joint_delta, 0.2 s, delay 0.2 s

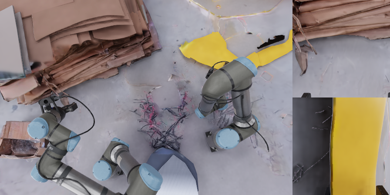R joints -74 -128 -150 48 43 -51, 482 -581 43, 65 -56 -51, 39 -33 86, 55. L joints -46 -53 -110 -84 71 40, 375 436 428, 51 1 -86, 1 -100 -1, 88. Camera 46 -30 1387, 26 4 -96, -24 -97 -10

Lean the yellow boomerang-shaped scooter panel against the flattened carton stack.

R496509503489501497499
